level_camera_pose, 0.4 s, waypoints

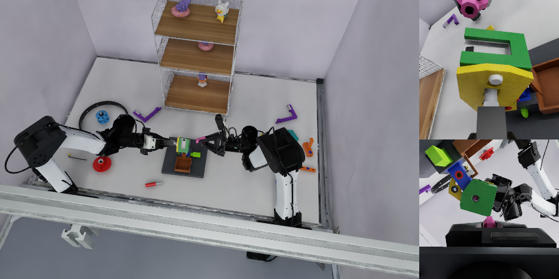R -21 1056 666, -99 0 12, -9 -56 -82, 17. L -161 1088 681, 89 42 19, -11 59 -80, 20. Camera 1202, 1 84 54, 100 -1 0
R495764416401500512491444418017 L460772420589542519489559420020

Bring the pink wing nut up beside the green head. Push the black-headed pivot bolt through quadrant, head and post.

R495764416401500512491444418000 L461772420590539519491559420000
